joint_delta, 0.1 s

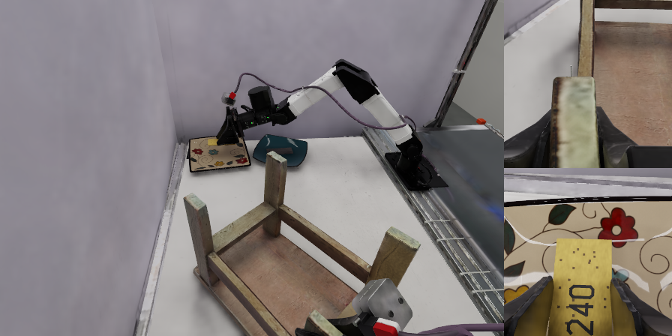R joints -16 137 96 25 -20 -4, 647 -427 83, 96 8 -25, 8 -100 -1, 37. L joints 17 106 77 13 67 13, 496 295 226, 62 -78 -10, -78 -63 3, 19. Camera 583 472 644, -5 -79 -61, -100 6 0

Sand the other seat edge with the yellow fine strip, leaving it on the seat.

R499501496509503499463 L497496498484485497481
